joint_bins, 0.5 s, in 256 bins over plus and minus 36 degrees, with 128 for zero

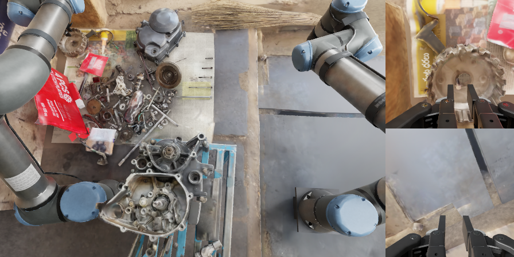R joints -70 -105 -106 -60 90 -224, 559 -335 122, 0 0 -100, -89 45 0, 22. L joints 98 -54 79 -114 -90 -265, 679 635 94, 0 0 -100, -100 -3 0, 18. Camera 44 44 989, 25 4 -97, 5 -100 -3

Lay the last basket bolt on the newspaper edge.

128 128 128 128 128 128 63 129 128 128 128 128 126 52
